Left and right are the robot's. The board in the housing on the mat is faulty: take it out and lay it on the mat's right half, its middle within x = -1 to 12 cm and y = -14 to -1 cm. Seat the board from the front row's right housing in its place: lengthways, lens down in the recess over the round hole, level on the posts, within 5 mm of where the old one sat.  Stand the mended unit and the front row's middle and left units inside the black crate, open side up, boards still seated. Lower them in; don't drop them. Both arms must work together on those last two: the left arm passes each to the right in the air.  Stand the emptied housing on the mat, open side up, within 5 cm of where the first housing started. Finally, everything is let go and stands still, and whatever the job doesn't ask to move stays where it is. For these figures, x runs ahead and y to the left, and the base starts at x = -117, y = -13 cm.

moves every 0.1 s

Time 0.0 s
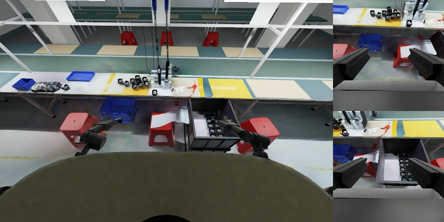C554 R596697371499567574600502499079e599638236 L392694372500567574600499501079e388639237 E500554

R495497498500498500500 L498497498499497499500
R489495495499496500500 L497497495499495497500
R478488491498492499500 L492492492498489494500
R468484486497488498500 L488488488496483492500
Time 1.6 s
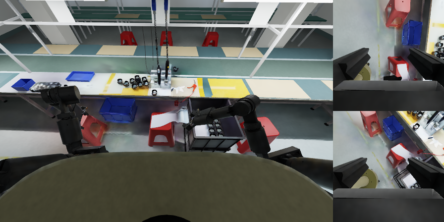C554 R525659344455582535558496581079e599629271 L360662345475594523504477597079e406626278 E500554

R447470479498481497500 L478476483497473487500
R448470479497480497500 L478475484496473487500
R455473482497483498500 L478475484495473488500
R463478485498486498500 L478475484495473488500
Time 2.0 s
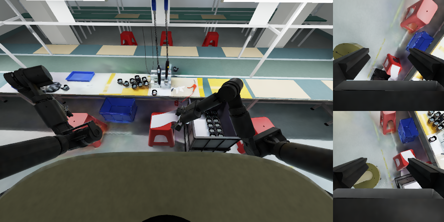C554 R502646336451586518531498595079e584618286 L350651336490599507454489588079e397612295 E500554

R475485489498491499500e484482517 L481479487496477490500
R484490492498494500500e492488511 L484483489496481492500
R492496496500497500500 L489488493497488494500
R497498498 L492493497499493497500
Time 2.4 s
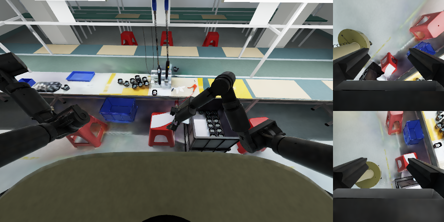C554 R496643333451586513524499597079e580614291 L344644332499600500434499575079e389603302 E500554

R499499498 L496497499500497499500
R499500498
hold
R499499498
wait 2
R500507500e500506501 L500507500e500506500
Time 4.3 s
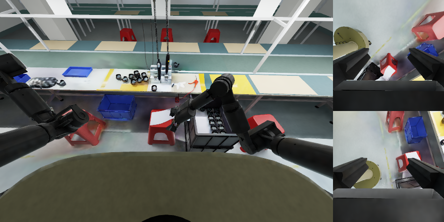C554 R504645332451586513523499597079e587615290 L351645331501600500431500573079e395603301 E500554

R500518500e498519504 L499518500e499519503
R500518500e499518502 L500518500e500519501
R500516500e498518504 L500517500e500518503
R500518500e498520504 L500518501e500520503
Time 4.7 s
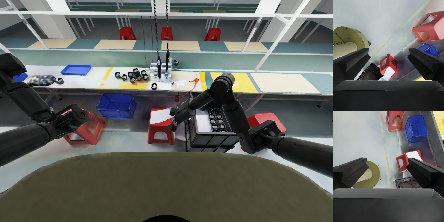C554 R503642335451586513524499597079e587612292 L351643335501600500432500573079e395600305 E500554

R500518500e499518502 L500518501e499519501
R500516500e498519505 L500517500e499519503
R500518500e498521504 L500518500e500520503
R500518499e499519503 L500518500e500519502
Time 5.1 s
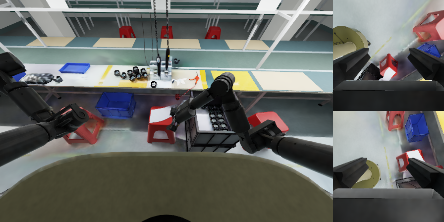C554 R502644334451586512522499598079e586615293 L349645330501600500430500572079e394603301 E500554

R500518500e499517501 L500518500e500518501
R500516500e498518504 L500516500e500518502
R500518500e499519503 L500518500e499519502
R500518500e499518502 L500518500e500518501
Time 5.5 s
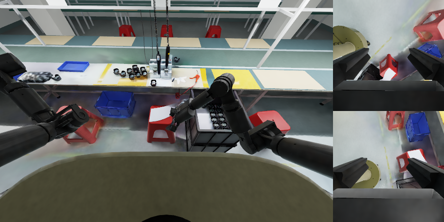C554 R502643334451586513523499597079e586613292 L350643332501600500431500573079e394601303 E500554

R500517500e498519504 L500517500e500518503
R500518500e498520504 L500518501e499520503
R500517500e499518503 L500518501e499519501
R501517500e499519504 L500517500e500519503
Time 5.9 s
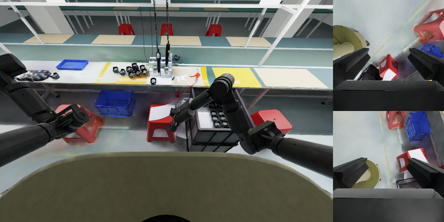C554 R503645334451586513523499597079e587616291 L351646332501600500431500573079e395604302 E500554

R500519499e498521504 L500518500e500520503
R500518500e498519503 L500518500e500519502
R500516500e498519505 L500516500e499519504
R500518500e498521505 L500518500e499521504
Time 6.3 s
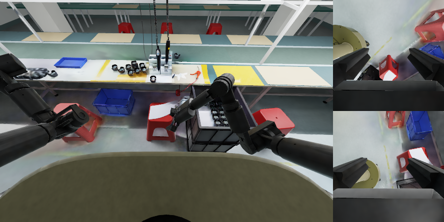C554 R502647332451586513523499597079e586618290 L349648329501600500431501572079e394606300 E500554

R500518500e498519503 L500518500e500519502
R500518500e499518502 L500518500e500518501
R500516499e499518504 L500517500e499518503
R500518499e498520504 L500518500e499520503
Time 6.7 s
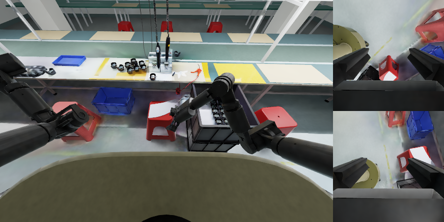C554 R501645334451586513524499597079e584615291 L348645333501600500432501573079e392603304 E500554

R500518500e499519502 L500518500e499518502
R500516500e498519505 L500516501e500518504
R500518500e498521504 L500518501e499520503
R500518500e499519503 L500518500e499519502
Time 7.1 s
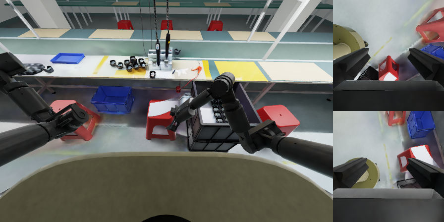C553 R501641334451586513524499597079e585612291 L349642333501600500431501573079e393600303 E500554

R500518500e499518501 L500518500e500518501
R500517500e498518503 L499517500e500518503
R500518500e499519503 L499518500e499519502
R500518500e499518502 L500518500e499519501
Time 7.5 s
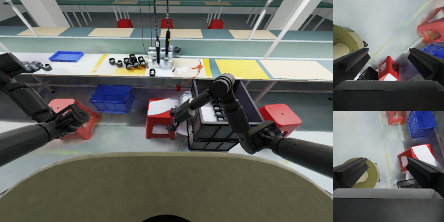C554 R502643333451586512523499597079e587613291 L350643331501600500431500572079e395601302 E500554

R500517500e498518504 L500517500e500518503
R500518500e498520504 L500518500e500520503
R501517500e499518503 L500518501e499519501
R501516499e498519504 L500517500e499519503
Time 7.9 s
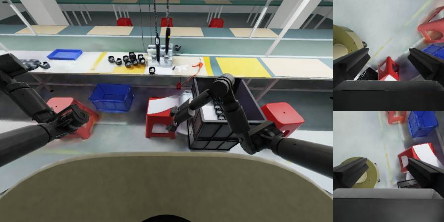C554 R501645329451586513524499597079e585615286 L349645328501600500432501573079e393603298 E500554

R500518500e498520504 L500518500e500520503
R499518500e499519503 L500518500e500519502
R499517500e498519505 L500517500e500519504
R500518500e498521505 L500518501e499520504
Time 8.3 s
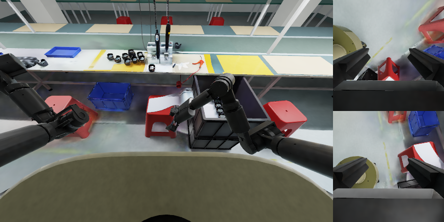C554 R498642336451586513523499597079e582612293 L346643333501600500431501572079e390600304 E500554

R500518500e498519503 L500518500e499519502
R500518500e499518502 L500518500e500518501
R501510499e498512504 L500510500e500512503
R500506499e498508504 L500506500e499508503
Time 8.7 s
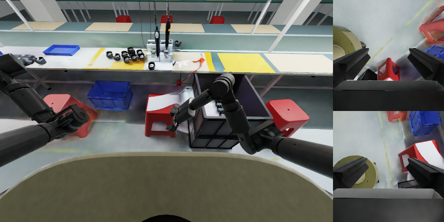C553 R500642335451586513524499597079e584612292 L348643334501600500431501573079e392600304 E500554

R500503500e498504504 L500503500e499505503
R500503500e498505505 L500503500e499505503
R500502500e498505505 L500503500e499505504
R500502500e498506506 L500503501e500505504
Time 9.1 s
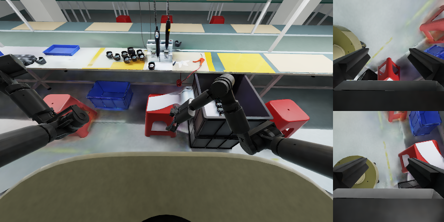C553 R500643335451586513524499597079e584613292 L348644334501600500431501573079e392601304 E500554

R500503500e498506506 L500503501e499505505
R500504500e498505503 L500504500e499505502
R500502500e499503502 L500502500e500503501
R500503500e499503502 L500503500e500503502
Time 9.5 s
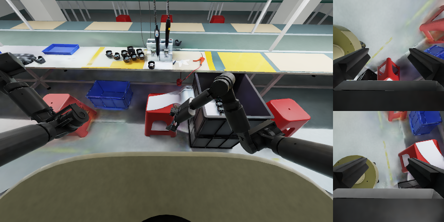C555 R500645331451586513523499597079e585615290 L348645329501600500431500572079e392603300 E500554

R500503500e499504503 L500503500e500504502
R500502500e498504503 L500503500e499504502
R500503500e498505504 L500503500e499504503
R500503500e499505504 L500503500e499504503
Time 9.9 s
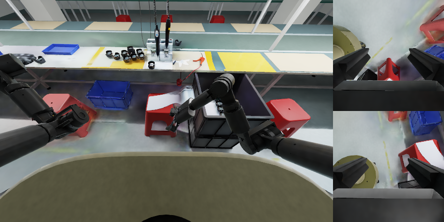C555 R500646331451586513523499597079e585616289 L348647329501600500431501572079e392604300 E500554

R500503500e498505505 L500502500e499505504
Re498505505 Le499504504
Re498504506 Le499503505
Re498504506 Le500503505
Re498504506 Le499503505
Re498504506 Le499504505
Re498504506 Le499504505
Re498504506 Le500503505
Re497504506 Le500503505
Re498504506 Le499504505
B504502494
B509504488
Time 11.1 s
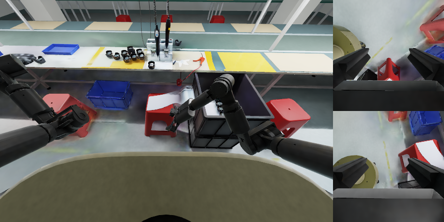C555 R500646332451586513523499597079e585616289 L348647329501600500431501572079e392604300 E500554

B513507484
B516508482
B517509481
B517510481
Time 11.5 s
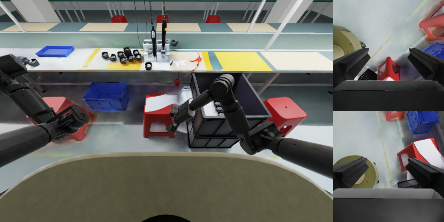C554 R503643333451586513523499597079e587613291 L351644332501600500431501573079e395601302 E500554

B517510481
B517510481
B517510482
B516509481
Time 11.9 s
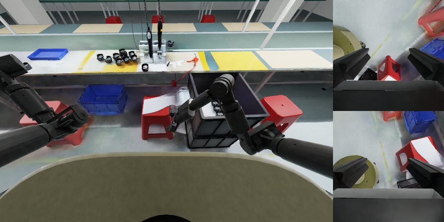C554 R501644331451586513523499597079e586614289 L349644329501600500431501572079e394602299 E500554

B516509481
B516509481
B517510481
B517510481
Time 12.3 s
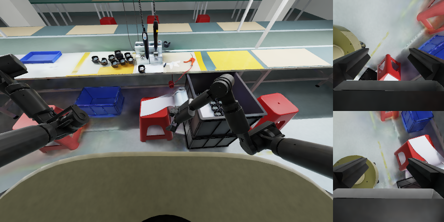C554 R503643333451586513524499597079e587613289 L351644332501600500432501573079e395601302 E500554

B517510481
B517510481
B517510481
B517510481
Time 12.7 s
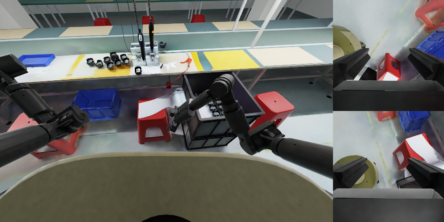C554 R502645335451586513524499597079e586615291 L350646335501600500432501573079e394603304 E500554

B516510481
B516509481
B516509481
B517509481
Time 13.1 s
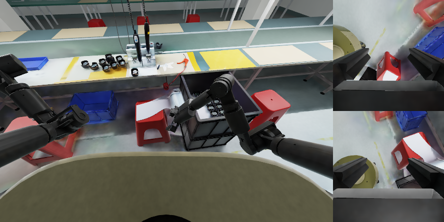C554 R501646336451586513524499597079e585616292 L349646335501600500432501573079e393603305 E500554

B517510481
B517510481
B517510481
B516510481
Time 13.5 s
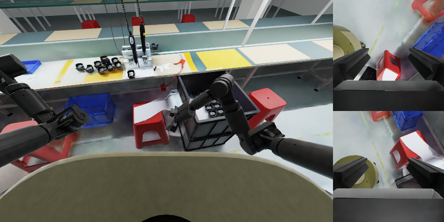C554 R506645328450586512522499598079e591615287 L354645324501600500430501571079e399603295 E500554

B516510481
B516510481
B516509481
B517509481
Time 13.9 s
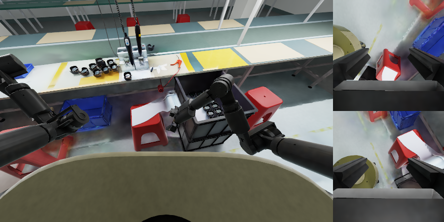C553 R505643337451586513524499597079e589613293 L353643336501600500432501573079e397601306 E500554

B517509481
B517510481
B517510481
B516510481
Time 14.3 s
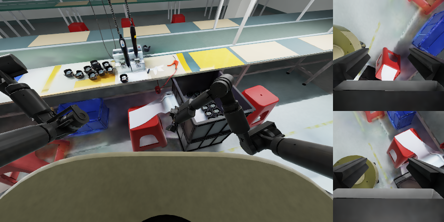C554 R502651334451586513524499597079e586621290 L350651334501600500432501573079e394609304 E500554

B516510482
B516510482
B516510481
B516510481
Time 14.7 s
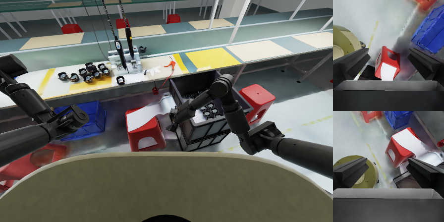C554 R501644333451586513523499597079e585614290 L349645331501600500431501573079e393602302 E500554

B517510481
B517510481
B517510481
B516510481
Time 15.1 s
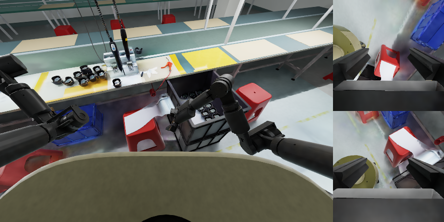C553 R502645334451586513523499597079e586615291 L350646333501600500431501573079e394603303 E500554

B516510481
B516510481
B516510481
B516510481
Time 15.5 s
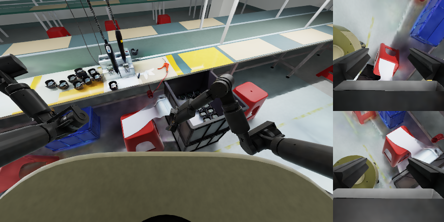C553 R501643335451586513524499597079e585613292 L349644334501600500432501573079e393601304 E500554

B516509481
B516509481
B516509481
B516510481
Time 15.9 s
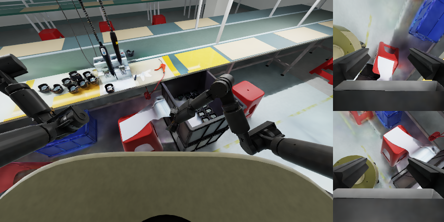C554 R502645334451586513524499597079e587615290 L350646333501600500432501573079e394603303 E500554

B517510481
B517510481
B517510481
B516510481
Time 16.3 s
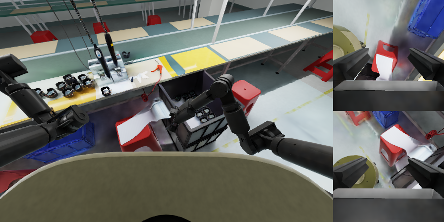C553 R503644336451586513523499597079e588614293 L351644334501600500431501573079e396602304 E500554

B516510481
B516510481
B516510481
B516510481
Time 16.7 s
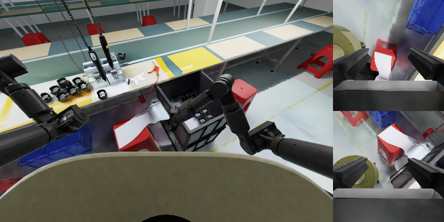C554 R503643332451586513523499597079e588613289 L351644330501600500431501573079e395601301 E500554

B516510481
B516510481
B516510481
B516510481
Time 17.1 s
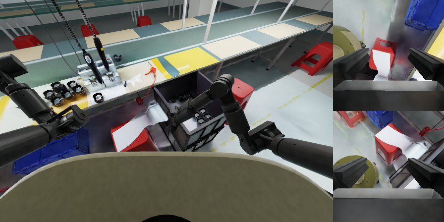C554 R507642335451586513523499597079e592612292 L355643333501600500431501573079e400600304 E500554

B516509481
B516509481
B517509481
B517509481
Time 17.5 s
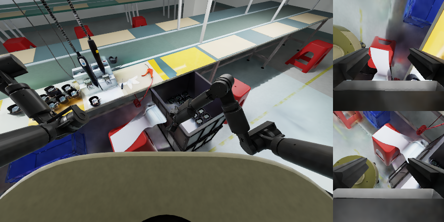C554 R507647338451586513524499597079e591617295 L355647337501600500432501573079e399605307 E500554

B517509482
B517508481
B517508481
B517508481
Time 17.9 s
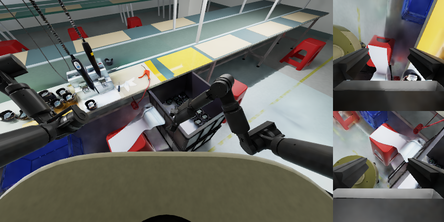C554 R504642332451586513523499597079e589612288 L352643330501600500431501573079e397600300 E500554

B517508481
B517508481
B518508481
B518508481
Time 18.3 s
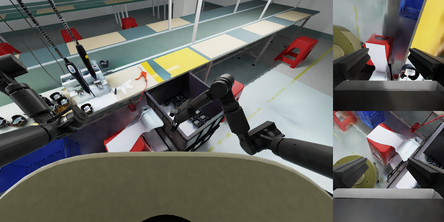C554 R501644332450586512523499597079e585614289 L349645329501600500431501572079e393602299 E500554

B518508481
B517508481
B517508481
B517508481
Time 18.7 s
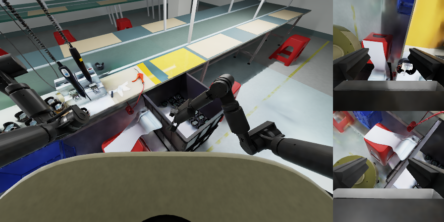C554 R500644333451586513524499597079e584614290 L348644332501600500432501573079e392601302 E500554

B517508481
B517508481
B517508481
B517508481
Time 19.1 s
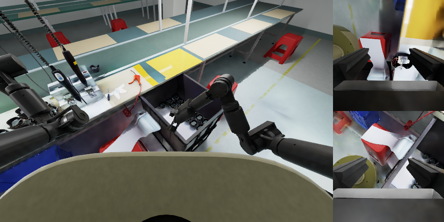C553 R504641338451586513523499597079e588611295 L352642337501600500431501573079e396599307 E500554

B518509481
B518509481
B518509481
B517508481
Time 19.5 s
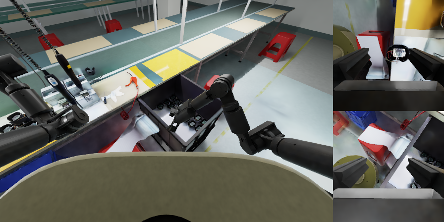C554 R506641332451586513523499597079e590611289 L354642330501600500431501572079e398599300 E500554

B513506487
B508503492
hold
hold
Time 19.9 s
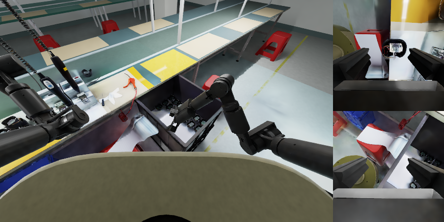C554 R500644331451586513523499597079e585614289 L348644328501600500431501572079e392602299 E500554

hold
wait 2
L500504501500500500485
L500508503500501500485
L500509504500501500473
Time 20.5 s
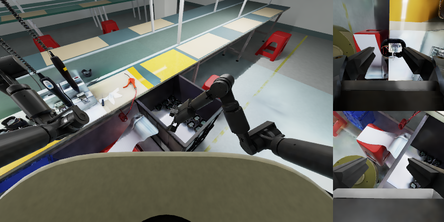C554 R500644331451586513523499597079e585614289 L348646329500600500431500573058e393602298 E500554

L500510504500501500486
L501510504500501500475
L501510503500501500485
L501509503500501500478
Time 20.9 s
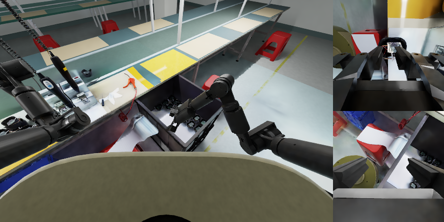C554 R500644331451586513523499597079e585614289 L348650331500600500432500574027e393604297 E500554

L500508503499501500490e506499501
L500505502500501500493e505498502
hold
hold
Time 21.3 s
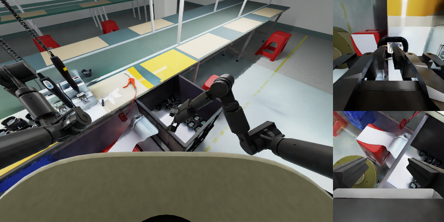C554 R500644331451586513523499597079e585614289 L348652331501600500433501574015e395604297 E500554

hold
hold
L500505501
L501509501
L501513501
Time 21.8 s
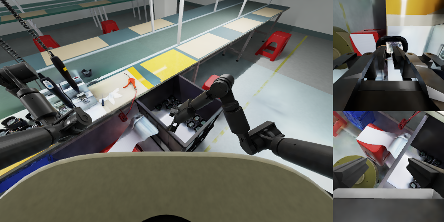C554 R500644331451586513523499597079e585614289 L348654332500600500433500574015e395604297 E500554

L501516501
L501514500
L501511500
L500506500
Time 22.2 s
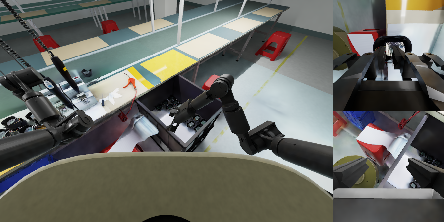C554 R500644331451586513523499597079e585614289 L348659332500600500433500575015e396607295 E500554

hold
hold
hold
L501501498
L501502497
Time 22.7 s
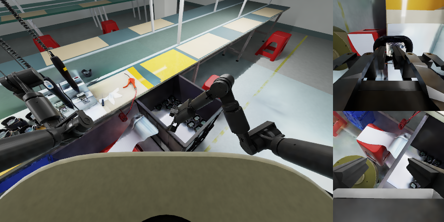C554 R500644331451586513523499597079e585614289 L348660332500600500433500574015e397607295 E500554

L501502498
L501502499
L500503500
L500503500
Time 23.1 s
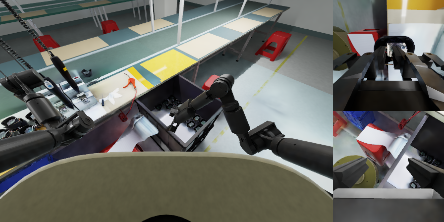C554 R500644331451586513523499597079e585614289 L349661331500600500433500574015e397607295 E500554

L500503500
L500503500
L500503500
L500504500
